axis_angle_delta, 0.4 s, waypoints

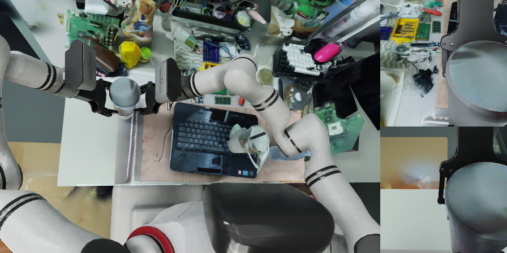R 343 170 162, -3 61 -79, 100 5 0, 45. L 339 244 162, 4 -61 -79, -100 -5 -1, 58. Camera 141 207 855, 19 -26 -95, 1 -96 27

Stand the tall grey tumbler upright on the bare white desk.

right position: -0.6 6.0 -1.9; rotation: 0.66 -0.44 0.61 0.6; gripper: 4.0
left position: -0.6 5.7 -1.9; rotation: -0.62 0.75 -0.25 0.9; gripper: 5.1
